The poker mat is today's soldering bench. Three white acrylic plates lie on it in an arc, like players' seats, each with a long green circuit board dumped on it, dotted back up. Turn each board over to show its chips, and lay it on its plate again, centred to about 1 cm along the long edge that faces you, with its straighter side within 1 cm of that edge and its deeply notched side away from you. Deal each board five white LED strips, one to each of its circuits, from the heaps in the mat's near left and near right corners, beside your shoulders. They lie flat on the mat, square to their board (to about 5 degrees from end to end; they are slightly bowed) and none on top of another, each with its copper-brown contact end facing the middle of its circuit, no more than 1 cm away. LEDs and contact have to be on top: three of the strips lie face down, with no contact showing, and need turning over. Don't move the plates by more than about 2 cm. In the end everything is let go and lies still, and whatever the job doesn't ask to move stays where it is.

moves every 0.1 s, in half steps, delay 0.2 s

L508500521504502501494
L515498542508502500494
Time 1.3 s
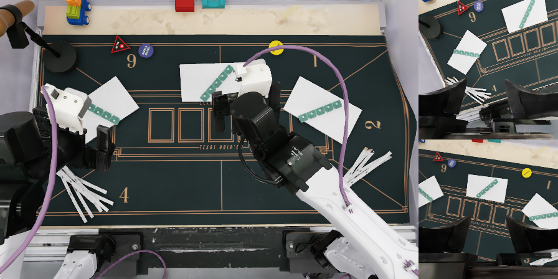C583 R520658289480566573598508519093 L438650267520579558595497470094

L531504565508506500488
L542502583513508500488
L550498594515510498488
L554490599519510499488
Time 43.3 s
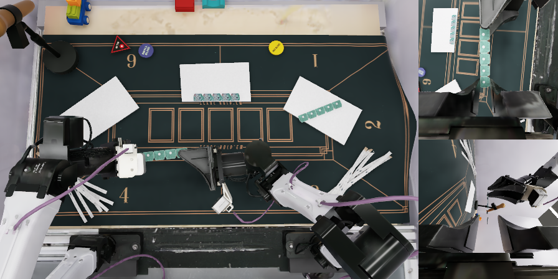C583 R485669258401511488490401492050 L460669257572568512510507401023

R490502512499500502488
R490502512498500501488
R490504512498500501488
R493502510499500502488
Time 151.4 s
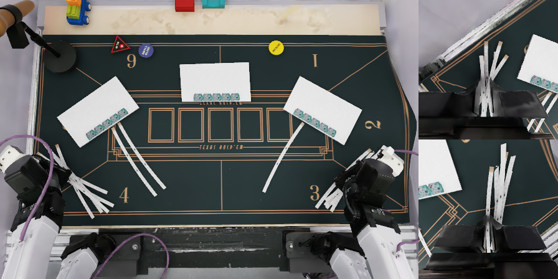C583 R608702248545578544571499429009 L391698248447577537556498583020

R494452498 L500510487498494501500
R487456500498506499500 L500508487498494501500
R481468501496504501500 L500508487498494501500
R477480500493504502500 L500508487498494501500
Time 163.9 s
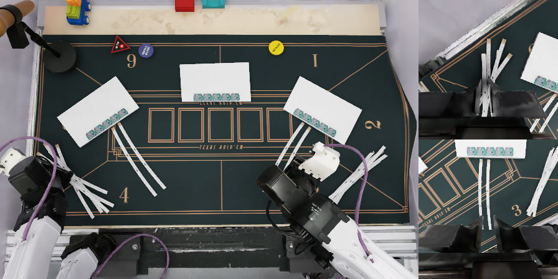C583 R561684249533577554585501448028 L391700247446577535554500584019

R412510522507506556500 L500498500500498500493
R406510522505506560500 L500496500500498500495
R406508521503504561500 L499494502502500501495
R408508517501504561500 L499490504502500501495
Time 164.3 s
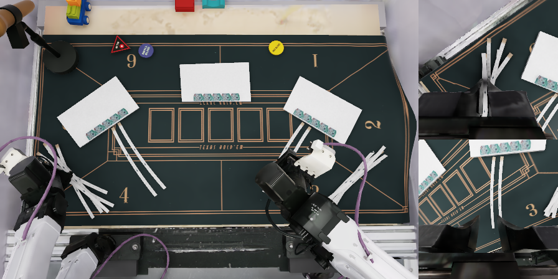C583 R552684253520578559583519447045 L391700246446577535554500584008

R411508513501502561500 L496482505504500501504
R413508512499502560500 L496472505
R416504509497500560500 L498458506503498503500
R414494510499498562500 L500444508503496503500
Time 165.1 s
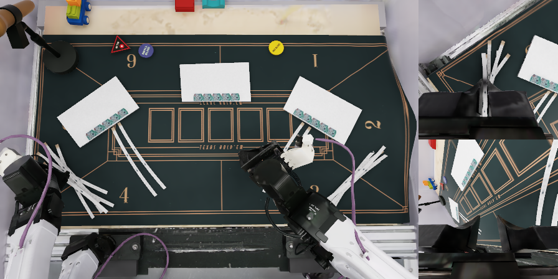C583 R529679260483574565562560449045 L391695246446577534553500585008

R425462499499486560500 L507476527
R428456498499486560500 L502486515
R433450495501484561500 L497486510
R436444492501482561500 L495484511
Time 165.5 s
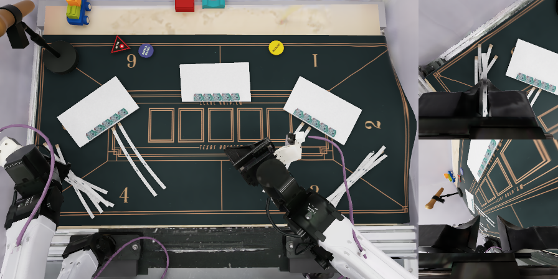C583 R519674262463565566546575452045 L395690252447576537555498584008

R441440487501478561500 L494482513
R446436484502478559500 L494482513
R460452486501480546500 L497484512
R468456482501480540500 L498492508
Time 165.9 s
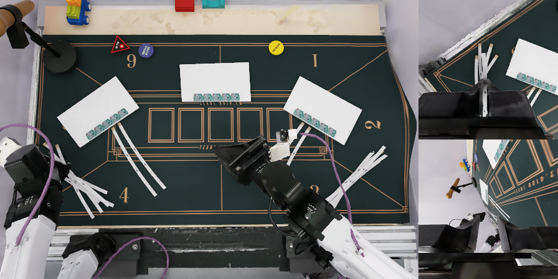C583 R509664262442549565526587457045 L395689252446576536554498584008

R473460479500480535500
R477464479501482534500
R483472480500482529500
R487478480499484525500
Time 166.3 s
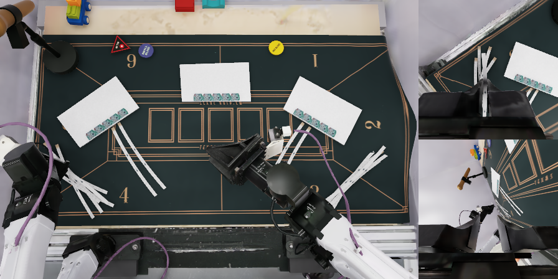C583 R504658261432538562514590460045 L394688254446575537554498584008

R489484480500484523500
R491486481498486520500
R493488481499486518500
R493488481499486518500
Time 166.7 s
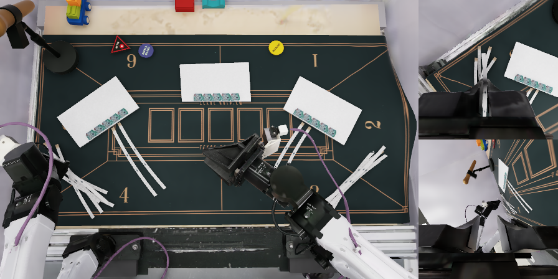C583 R502652259425529559506592462045 L394688254446575537554498584008

R495492482499486516500
R499500483499488512500
R500508485498490508500
R502510486498490506500
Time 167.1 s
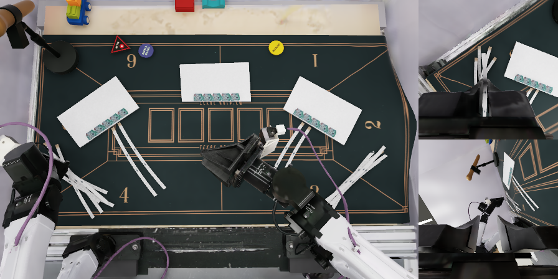C583 R500649259422524558501593463045 L394688254446575537554498584008

R503512488496490505500
R503512488496492505500
R503512488496492505500
R503512488496492505500
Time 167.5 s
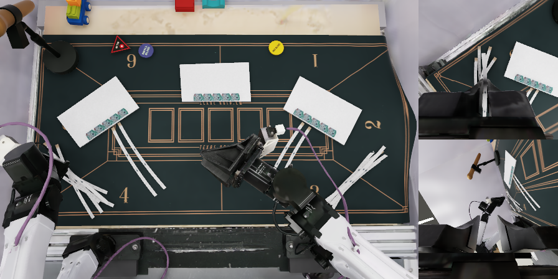C583 R500649259421523557500593463045 L394688254446575537554498584009

R502512486497492503500
R501510490497492503500
R500502492499494504500
hold
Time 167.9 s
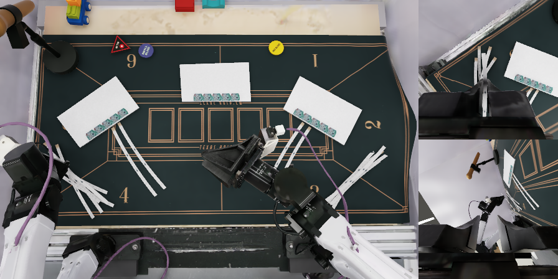C583 R501651258420523556500592462045 L394688254446575537554498584009

hold
hold
hold
hold
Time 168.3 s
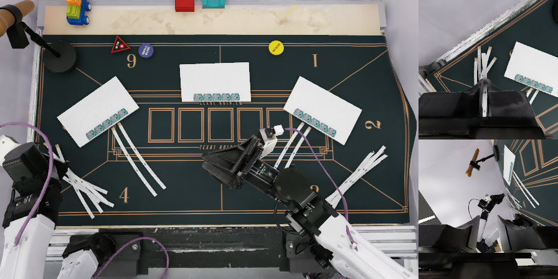C583 R501651257419522554499592461045 L394688254446575537554498584009

hold
L510496515509500496500
L520494531517500490500
L541492554528502481500
L557490569537506473500
L552492563532506476500
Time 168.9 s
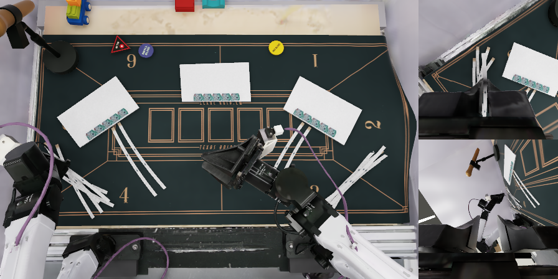C583 R501650257419522554499592461045 L395688255446575539554495584009

L561488564533508472500
L567488563534508470500
L563488556529510471500
L571486556530510469500
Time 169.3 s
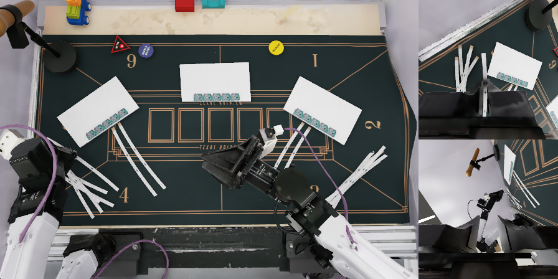C583 R501650257419522554499592461045 L401687263454573550554479581009

L576486554529512465500
L571486548526512468500
L576484545527512466500
L581482543525514464500
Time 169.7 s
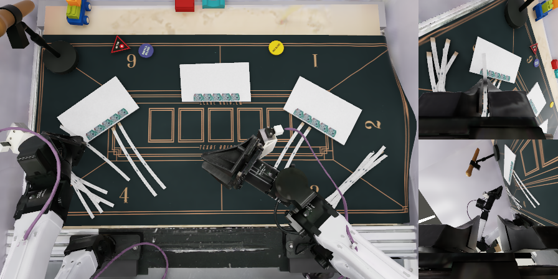C583 R501650257419522554499592461045 L412684272467570563554459574009

L575484536522512467500
L582484532521514464500
L587482530521516463500
L579484523518516466500
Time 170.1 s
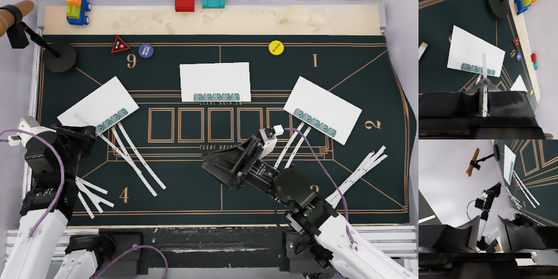C583 R501650257419522554499592461045 L421681278480566572550444566009

L584482520517518463500
L587482515516518461500
L583488510513518464500
L588484505511520462500
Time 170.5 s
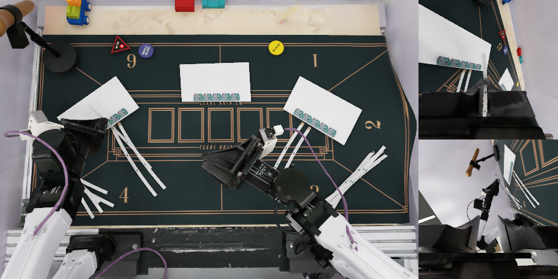C583 R501651257419522554499592461045 L432677283493561579545431557009

L589482501509520461500
L580488496508520465500
L586484492507522462500
L589482487505524460500
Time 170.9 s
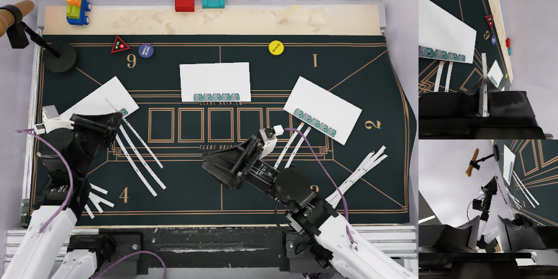C583 R501651257419522554499592461045 L443673286509555583537421548009

L580488484504522466500
L586486477502524463500
L587484473501526461500
L577490472500524465500
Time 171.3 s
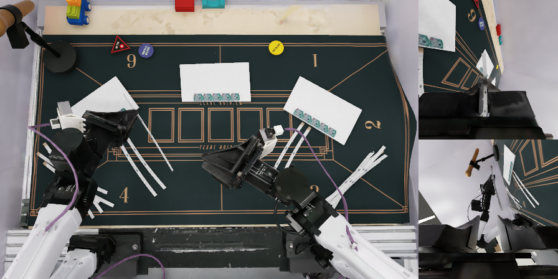C583 R501651257419522554499592461045 L454669287523549584529414542009

L579486467498526464500
L582484462497528462500
L572486461497526468500
L574486455495530467500
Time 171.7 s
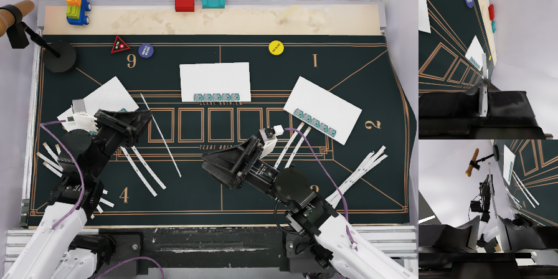C583 R501651257419522554499592461045 L465664285539542582517409538009

L567488455494528469500
L566488453494528469500
L549498460494522477500
L538502461493520481500
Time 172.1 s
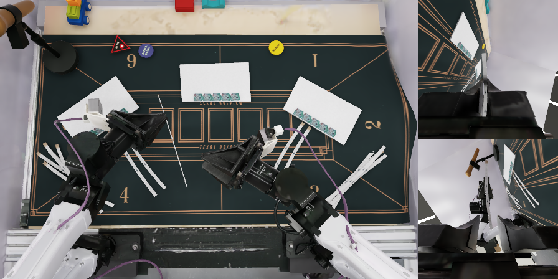C583 R501651257419522554499592461045 L475659282554535577508407536009

L534504462494518484500
L535504460494520486500
L534508462493520488500
L527508464493518490500
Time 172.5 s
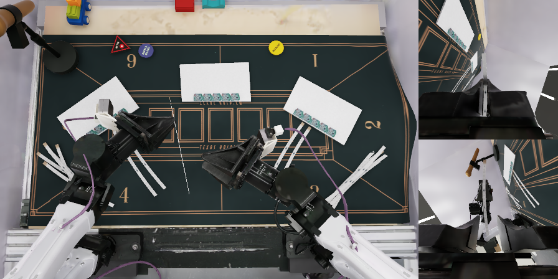C583 R501651257419522554499592461045 L481656280561530573502407537009

L524510467495516490500
L519510470496514493500
L519512470496514493500
L520518468495514496500
